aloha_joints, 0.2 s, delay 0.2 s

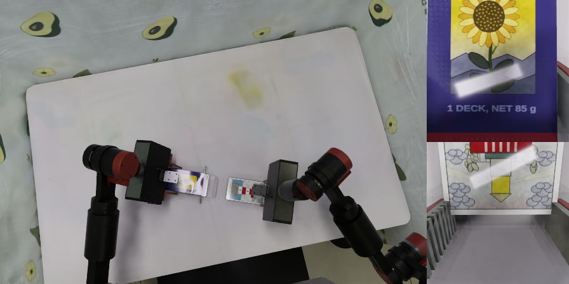R joints 110 -95 -116 -96 10 109 -40, 250 -126 18, 5 12 -99, 94 -34 0, 53. L joints -98 -113 111 -93 -7 107 83, 334 108 20, -15 -41 -90, -94 34 0, 60. Camera 222 24 976, 20 -4 -98, -20 -98 0
[-1.705, -1.977, 1.944, -1.626, -0.131, 1.865, 1.444, 0.86, 1.912, -1.651, -2.022, -1.671, 0.178, 1.910, -0.693, 0.76]

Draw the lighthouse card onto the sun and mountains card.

[-1.705, -1.977, 1.944, -1.626, -0.131, 1.865, 1.444, 1.00, 1.920, -1.656, -2.024, -1.659, 0.173, 1.921, -0.692, 0.99]
